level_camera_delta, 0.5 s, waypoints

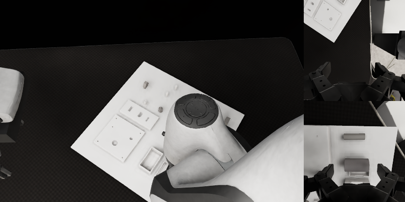R 69 704 202, 0 100 0, -53 0 -85, 85. L -243 449 167, 1 100 0, 2 0 -100, 85. Camera 771, 0 87 50, 100 0 0

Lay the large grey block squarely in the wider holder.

R493522503499502500500
